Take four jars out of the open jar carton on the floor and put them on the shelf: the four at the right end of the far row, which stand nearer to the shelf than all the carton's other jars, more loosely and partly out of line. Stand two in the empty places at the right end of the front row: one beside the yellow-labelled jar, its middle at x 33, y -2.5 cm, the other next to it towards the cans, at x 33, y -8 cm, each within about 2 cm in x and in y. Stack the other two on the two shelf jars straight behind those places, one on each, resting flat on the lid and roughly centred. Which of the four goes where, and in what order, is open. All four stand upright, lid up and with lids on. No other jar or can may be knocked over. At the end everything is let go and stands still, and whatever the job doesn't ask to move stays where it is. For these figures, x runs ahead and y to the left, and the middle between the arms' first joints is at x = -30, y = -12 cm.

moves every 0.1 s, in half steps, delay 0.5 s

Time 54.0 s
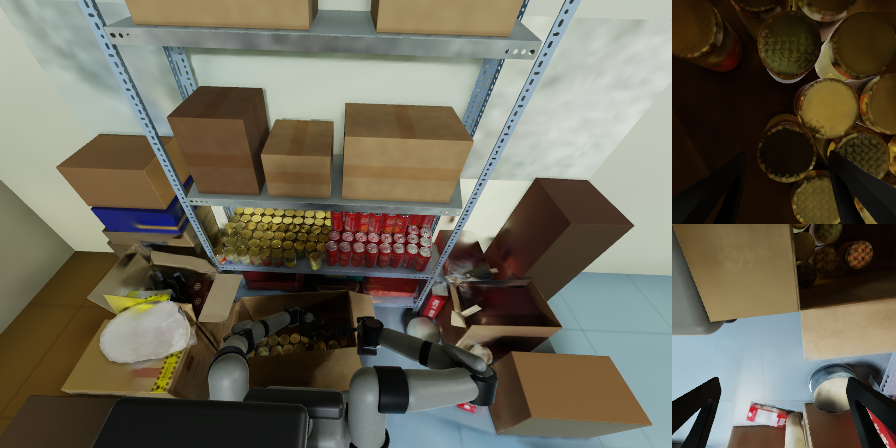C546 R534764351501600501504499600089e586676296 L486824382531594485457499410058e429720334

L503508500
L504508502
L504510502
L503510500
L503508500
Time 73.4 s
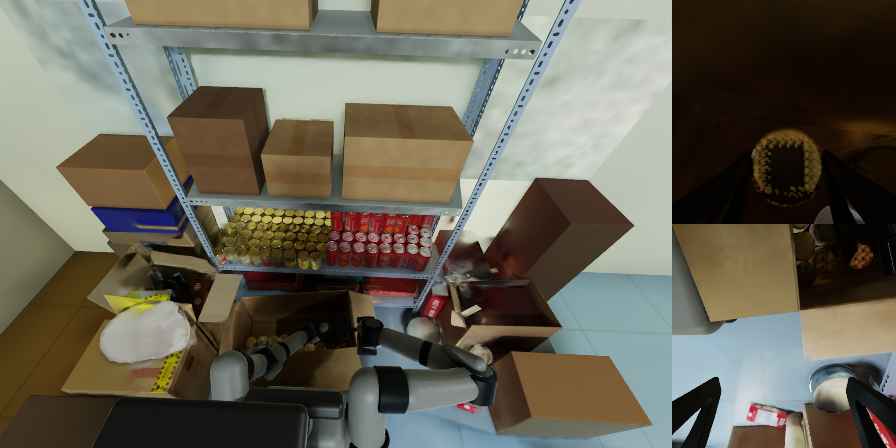C546 R534764351501600501504499600089e586676296 L517832389566572520528500404050e445739325

hold
L494492500
L489486500
L481464504
L468448510
L467424514504494502490
L470412512503492503490
L470398512501492501490
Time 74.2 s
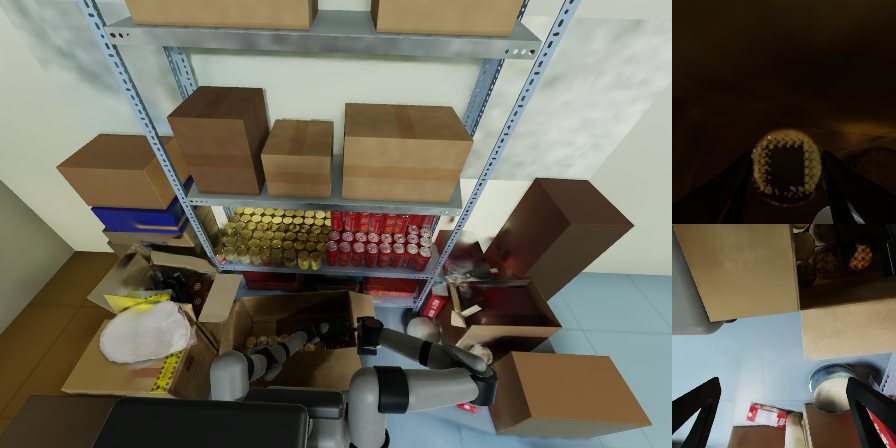C546 R534764351501600501504499600089e586676296 L518831388568571518527499404049e442738324

L463392516501490501490
L461388523504490502490
L461388525503490503490
L459392530501490501490
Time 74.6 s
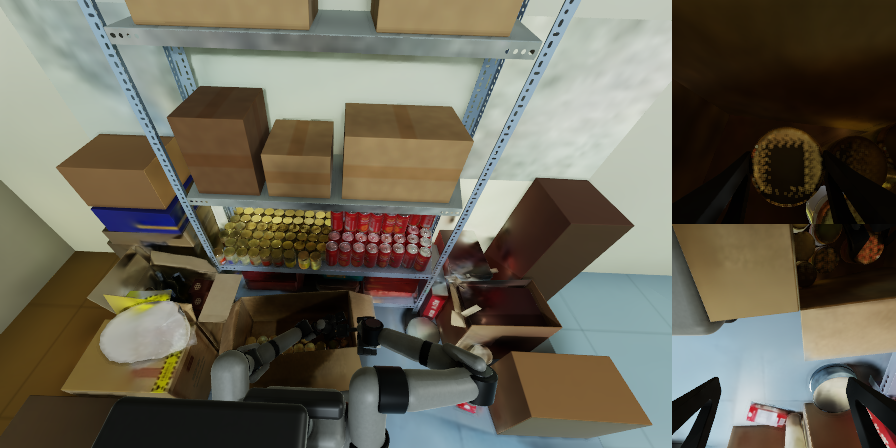C546 R534764351501600501504499600089e586676296 L514820388567572519529499404049e432736324

L456392535501488501490
L456392538504488502490
L460392534501490501490
L461392531501490501490
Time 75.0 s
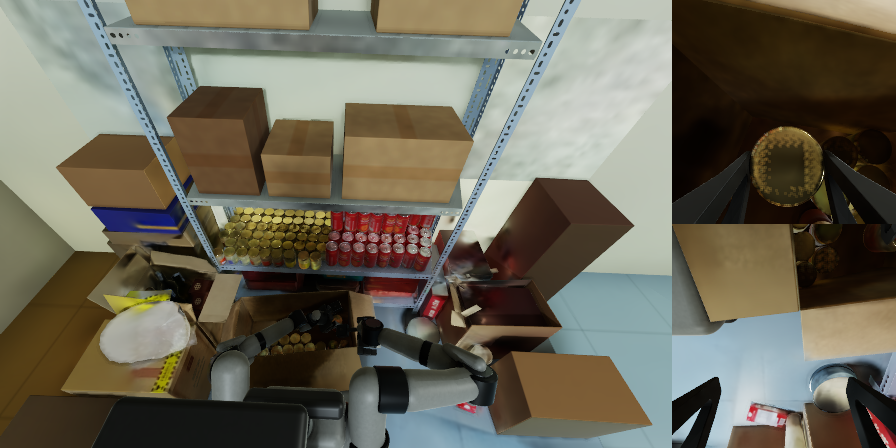C546 R534764351501600501504499600089e586676296 L508796391566572523535499406049e417728324

L460390534503488503490e474462505
L462388532503488500490e479464506
L464392528503490500490
L462394527501490501490
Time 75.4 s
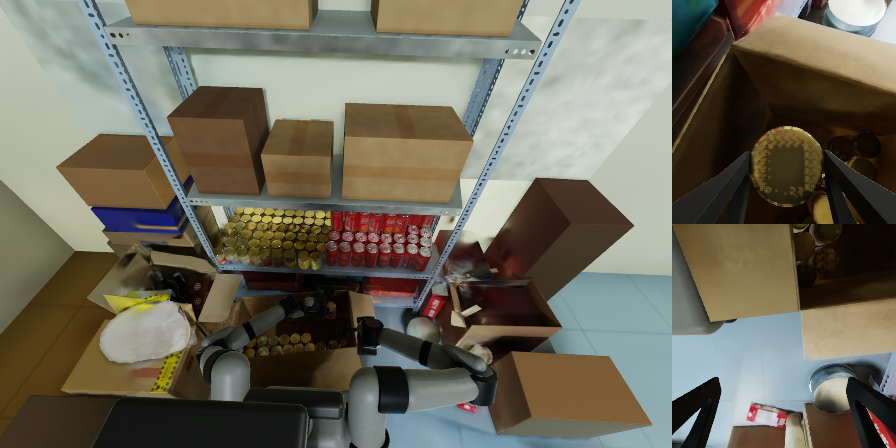C546 R534764351501600501504499600089e586676296 L500776397564572528542498409049e410720326

L461392531503490503490
L462388532503490503490
L464388528501490501490
L465392538501488501490
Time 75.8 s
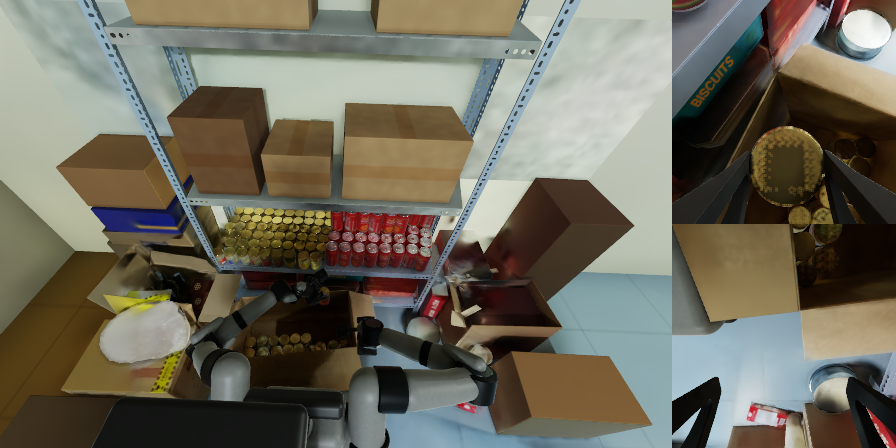C546 R534764351501600501504499600089e586676296 L493757403562572532548498412049e406713327

L465398551501488501490
L473428563501488501490
L492450562501490499490
L500466562500492500490
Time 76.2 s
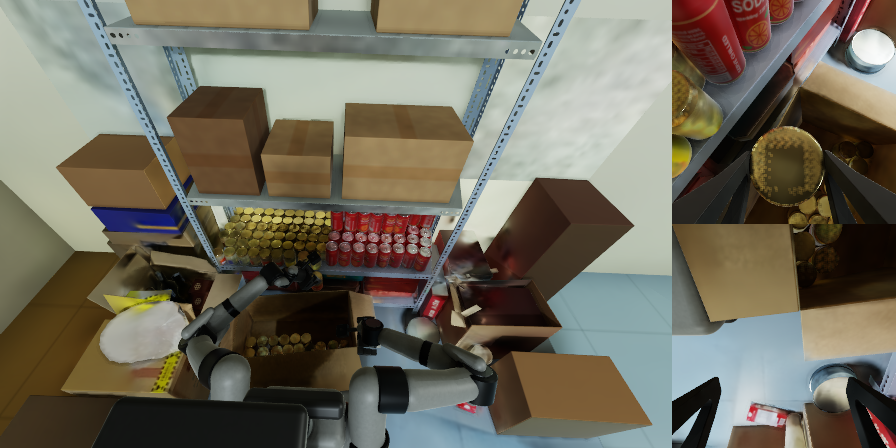C546 R534764351501600501504499600089e586676296 L486737409559572536554499416049e403704330

L502480567500492500490
L507486570503492500490
L514492566501494499490
L514496542501496499490
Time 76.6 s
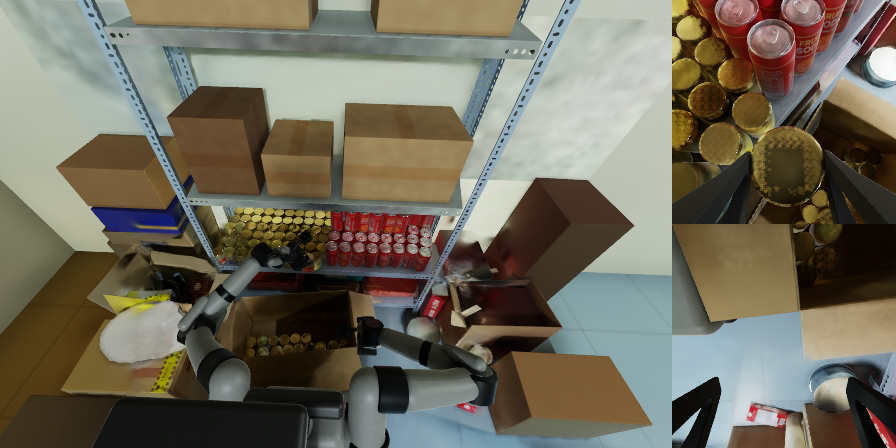C546 R534764351501600501504499600089e586676296 L478720421554572543562500422049e407694334

L516492535503498500490
L511492536503498500490
L508492536501496499490
L510492526
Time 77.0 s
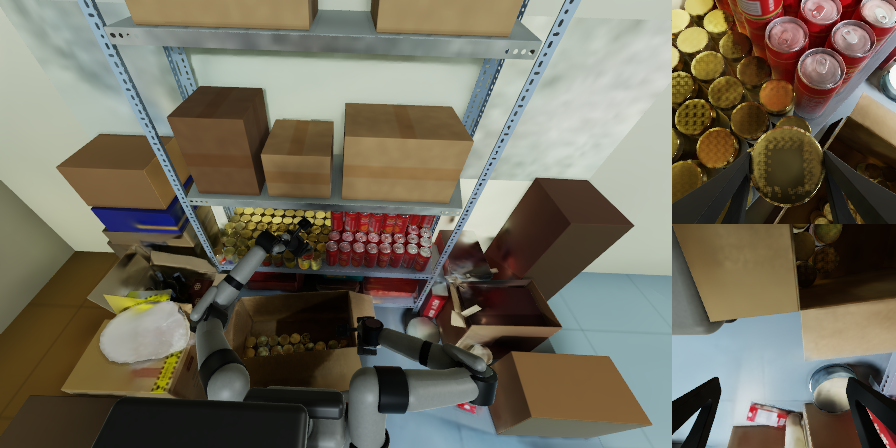C546 R534764351501600501504499600089e586676296 L477719434551573546567500426049e414690339

L510490523
L509488519503500500490
L506488516
L508488512
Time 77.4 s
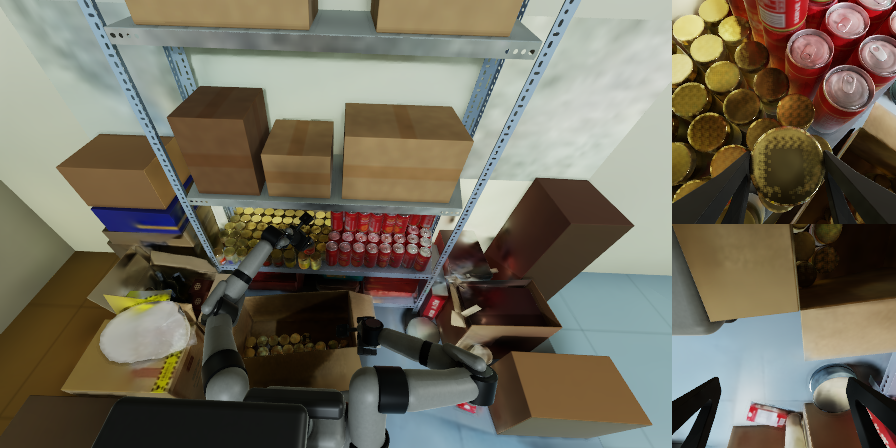C546 R534764351501600501504499600089e586676296 L477720442549573548570499429050e422687342

L507488513501500499490
L507490513
L507490513503498500490
L508488509
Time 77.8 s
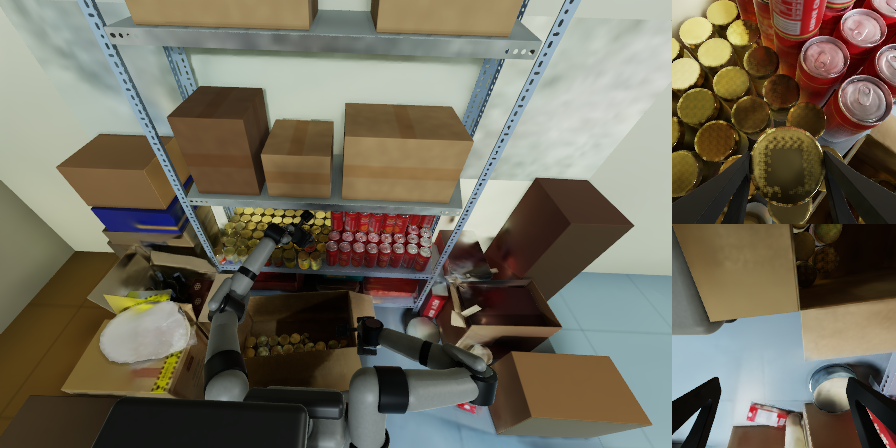C546 R534764351501600501504499600089e586676296 L478720446548573548571500429050e426685344

L505488506
L504488504
L503488503
L503488503
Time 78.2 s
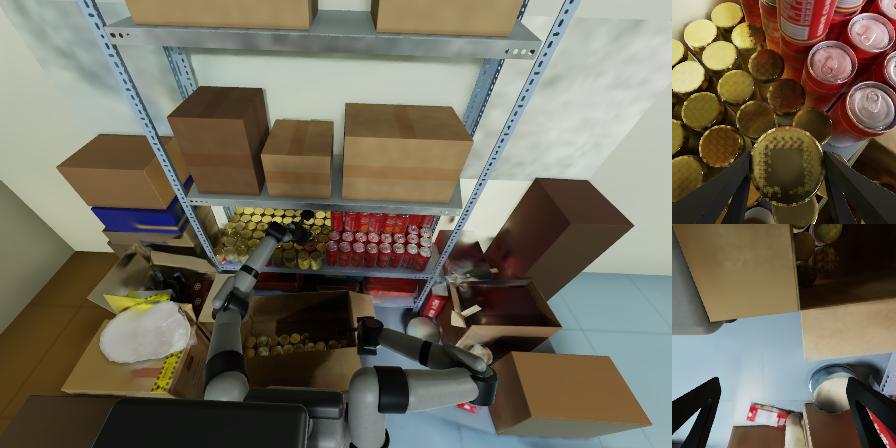C546 R534764351501600501504499600089e586676296 L478721448548573548572499430050e429684344

L503492503
L501496501
hold
hold
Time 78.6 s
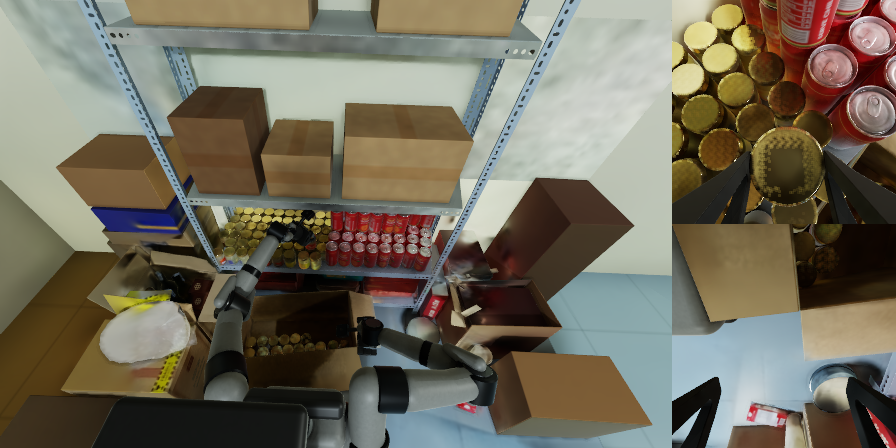C546 R534764351501600501504499600089e586676296 L479721448548573549572499430050e430684345

hold
L499504501
L498506504
L498508507
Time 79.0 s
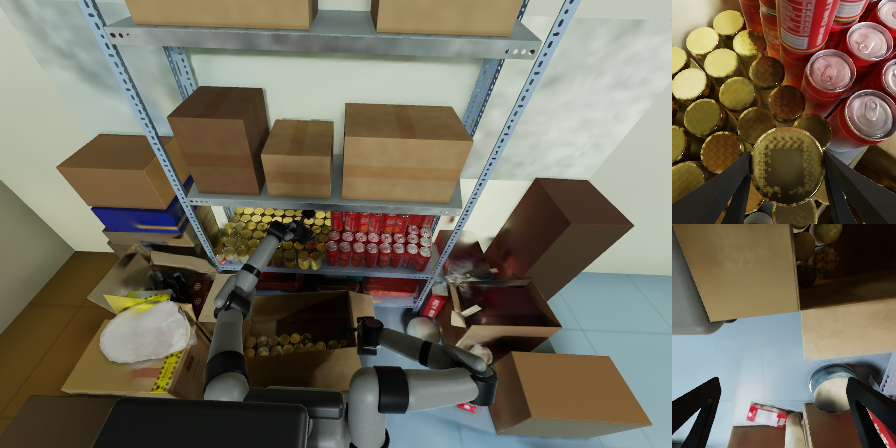C546 R534764351501600501504499600089e586676296 L479719449548573549572500430050e430684345

L500508506
L503506503
L504506502
L504510502
L501512501
L501514499
L501514499
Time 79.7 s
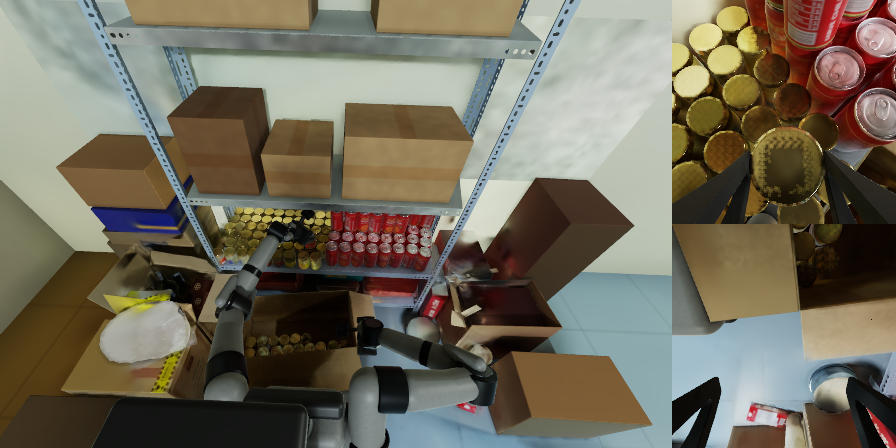C546 R534764351501600501504499600089e586676296 L478721450547573550572501431050e431684345

L500514500
L500512500
L501512499
L501516499
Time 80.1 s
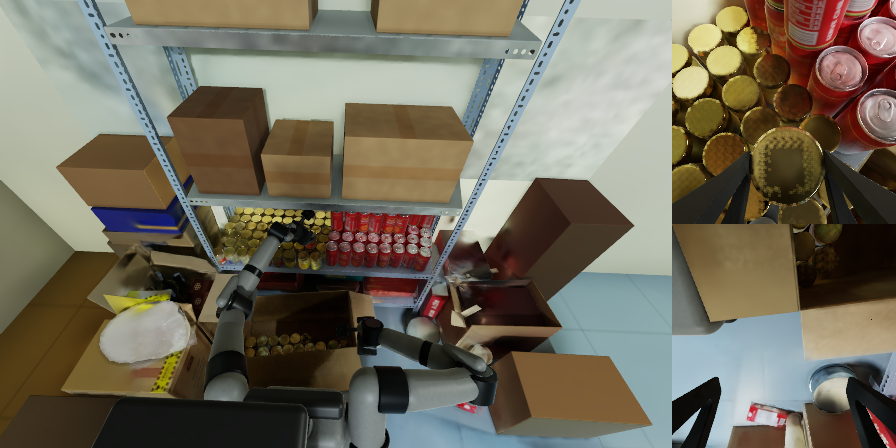C546 R534764351501600501504499600089e586676296 L478722451548573550572500431050e431684345

L500516500
L499516499
L500514497
L499514496
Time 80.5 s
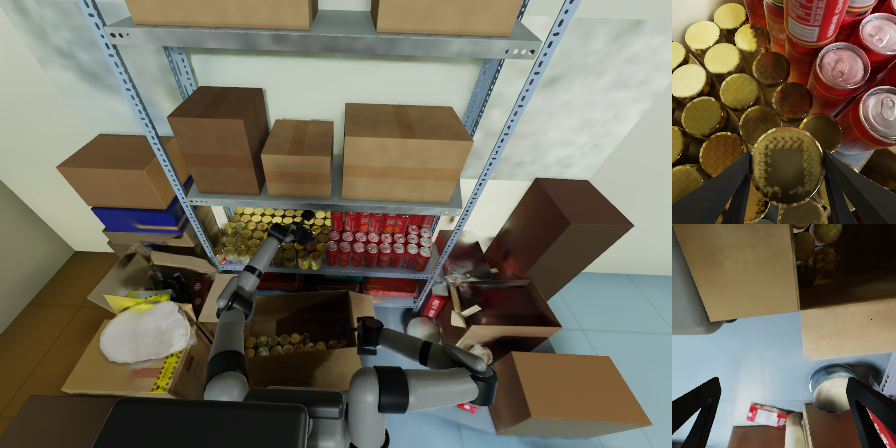C546 R534764351501600501504499600089e586676296 L478723451548572550572500430050e431685345

L499514496
L499516496
L497514497
L497512497
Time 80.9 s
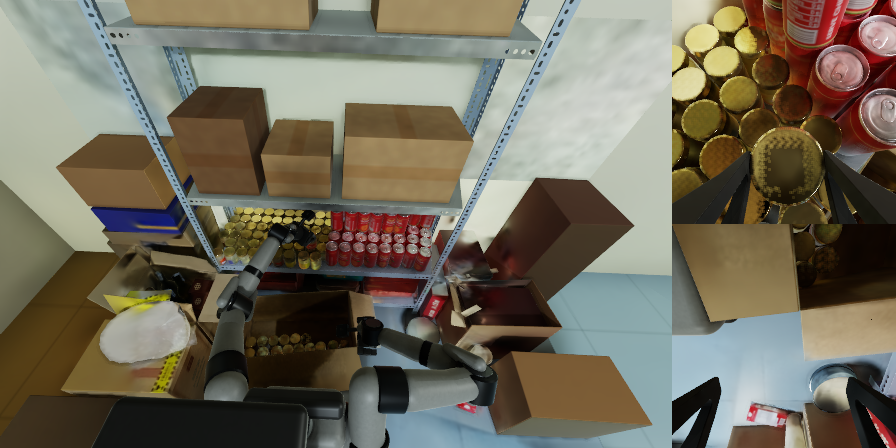C546 R534764351501600501504499600089e586676296 L479723451548572550571501430050e431685345

L497510497
L497510497
L500510497499500499516
L500508497499500499516
L500510497497500500514
L501494501
L500486503
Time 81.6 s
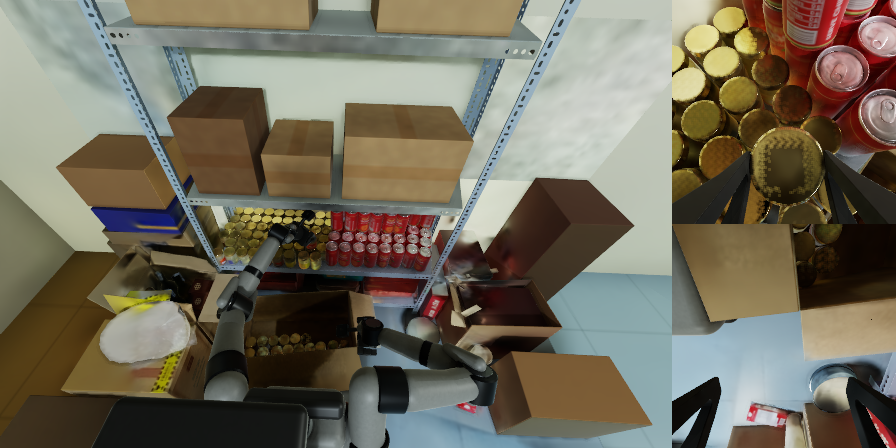C546 R534764351501600501504499600089e586676296 L479723451549572550571501430050e431686345

L503490500
L503496500
hold
hold
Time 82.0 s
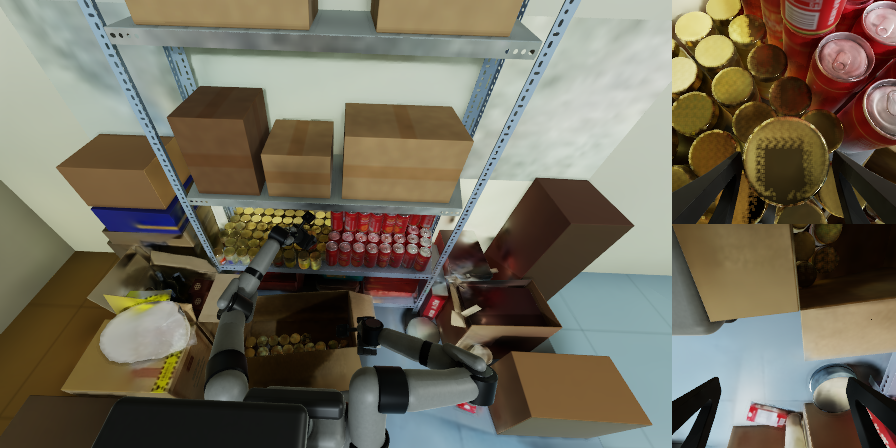C546 R534764351501600501504499600089e586676296 L478727450548573549572499430064e431687345

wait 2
L497490497
L493482493
L486468485
L477460484
L477474461500506503492
L484490439500516506492
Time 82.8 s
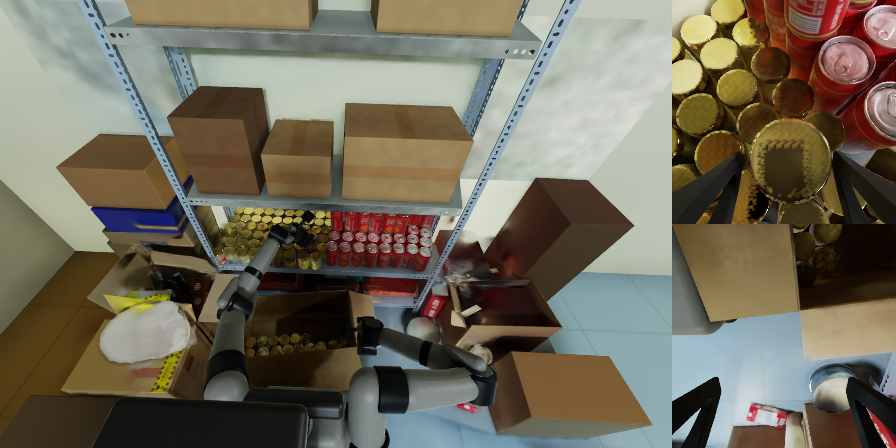C546 R534764351501600501504499600089e586676296 L479725451548572550572500430064e430686345

L484504447500512506495
L477516445497512506500
L483514434497516506500
L486510423498520507500
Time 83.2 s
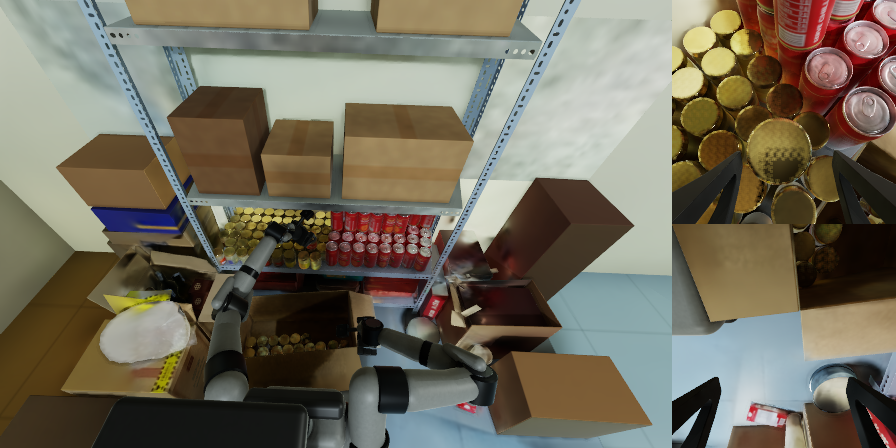C546 R534764351501600501504499600089e586676296 L479718447551571548570499428063e427685344

L485508448497512506500
L485524451497514506500
L487534441497520506500
L490542427497526506500
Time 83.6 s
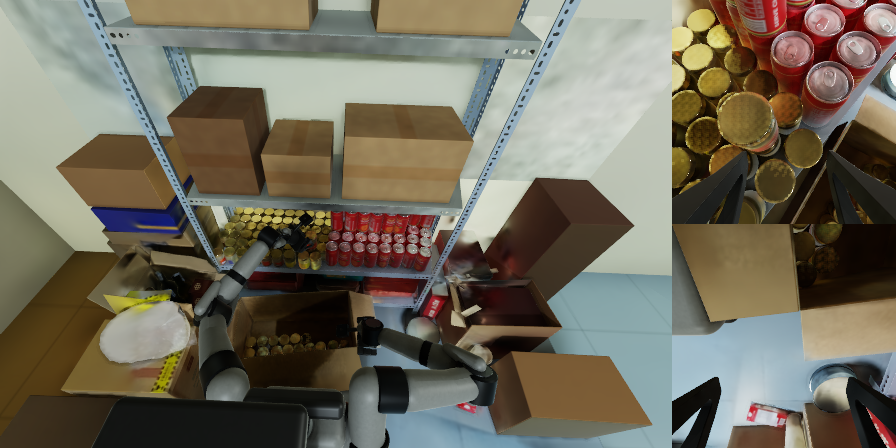C546 R534764351501600501504499600089e586676296 L478717434554573542560502420056e414686339

L488528457497514503500
L489538467498512504500
L492554464498518504500
L493570454497524506500
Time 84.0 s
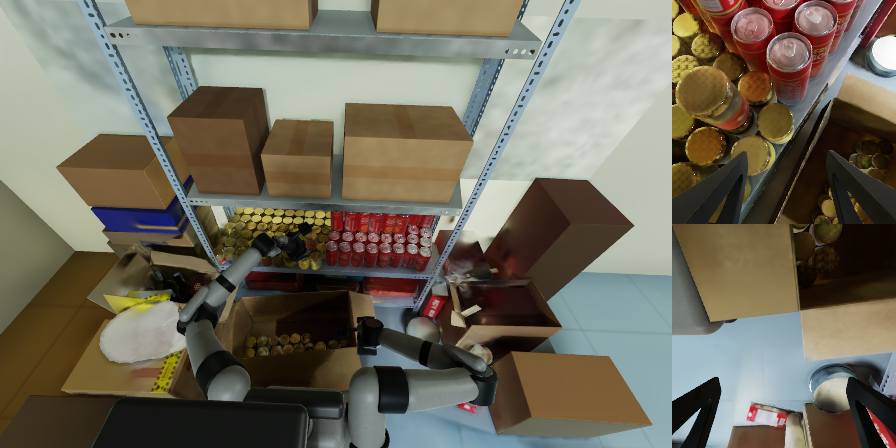C546 R534764351501600501504499600089e586676296 L476718424556575536551504414056e407685334

L487552471498514504500
L491548476500514503500
L495560474500518503500
L494574470498520504500
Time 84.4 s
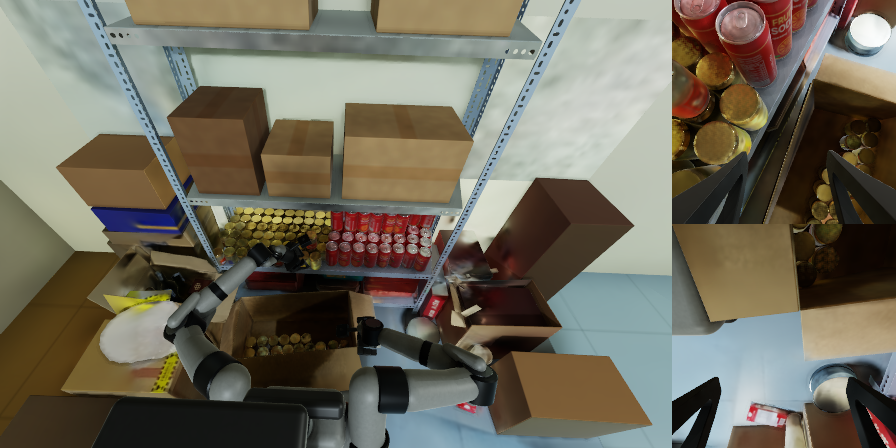C546 R534764351501600501504499600089e586676296 L476725415558576528539504408056e401685330

L494560476496514504500
L492554480498514504500
L491558478501516504500
L490574471498520504500
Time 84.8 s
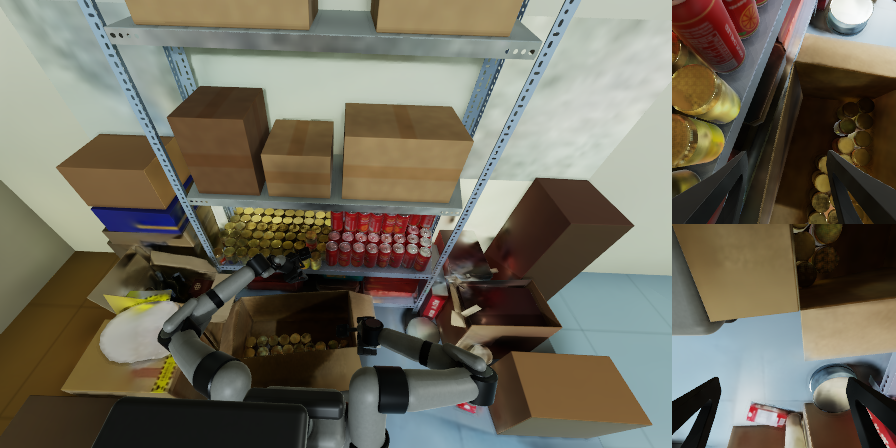C546 R534764351501600501504499600089e586676296 L475736408559578520526505404056e398688327

L490564474496512504500
L489556480498512504500
L492560477500518506500
L491572473498520504500
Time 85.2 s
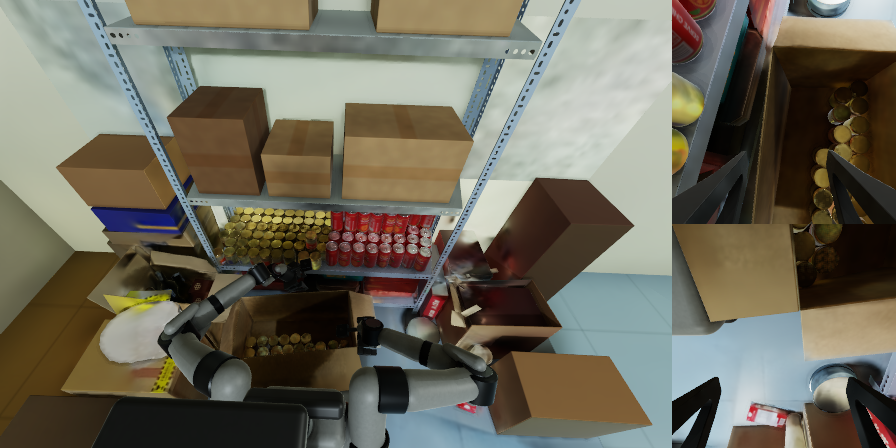C546 R534764351501600501504499600089e586676296 L475747404559579513514506401056e397691325

L493562474496512504500
L498556474497514503500
L500558476500520503500
L495572472498520504500
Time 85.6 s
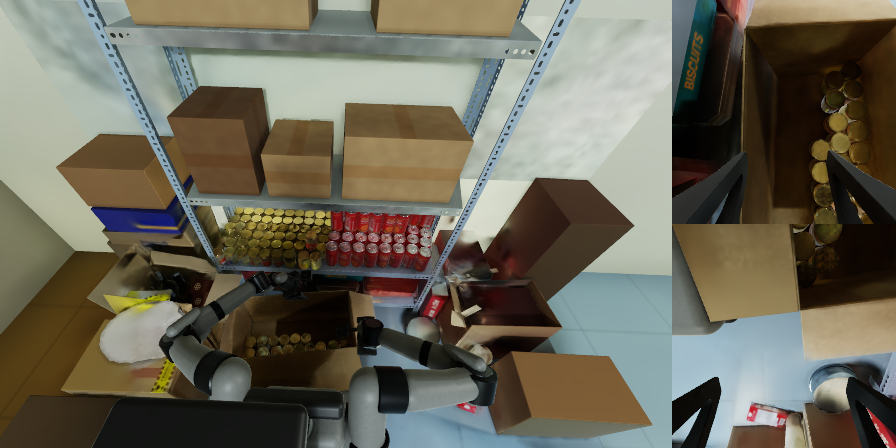C546 R534764351501600501504499600089e586676296 L474758399558581506502506400056e397695324

L495560472496514504500
L500556473497514503500
L499560479500516503500
L498572474498518504500
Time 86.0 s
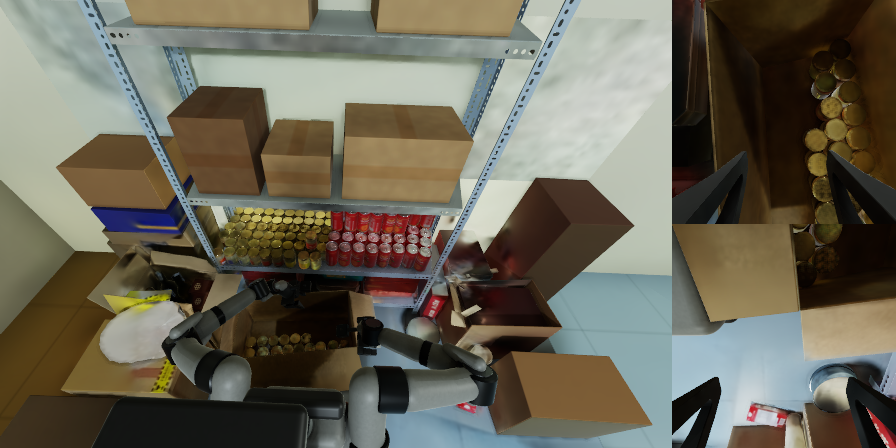C546 R534764351501600501504499600089e586676296 L472770395556583500491505401056e397699324

L498558474496514501500
L502558476496512501500
L501566480500514503500
L504574478498516504500
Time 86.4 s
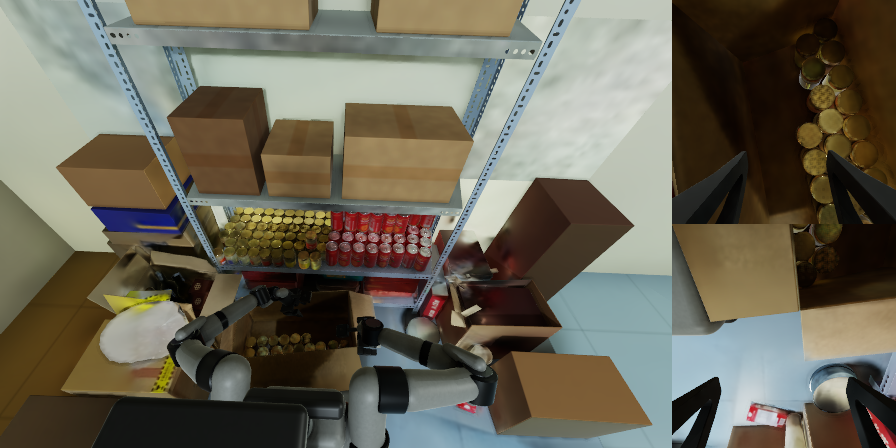C546 R534764351501600501504499600089e586676296 L471781391553584493481505402056e399704324

L505554479496510501500
L506554483497508500500
L506564486500510500500
L506574486500510503500
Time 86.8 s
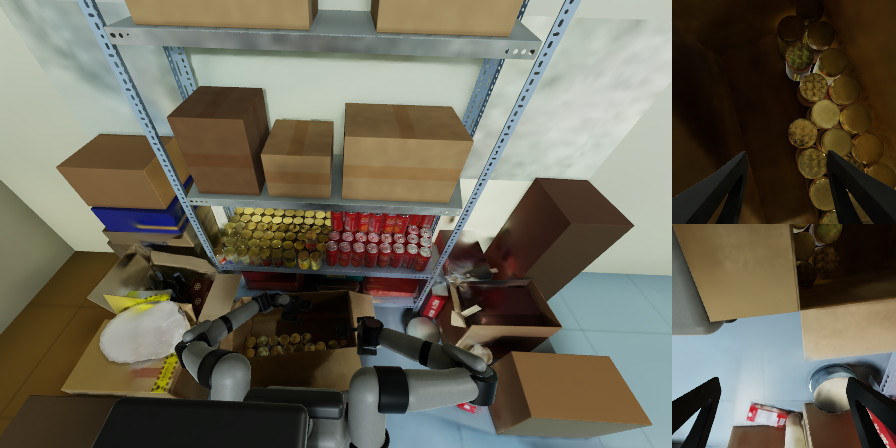C546 R534764351501600501504499600089e586676296 L471792388551585488473503404056e402709325

L509556483499508501500
L512544486497506500500
L507538496500506500500
L503538494
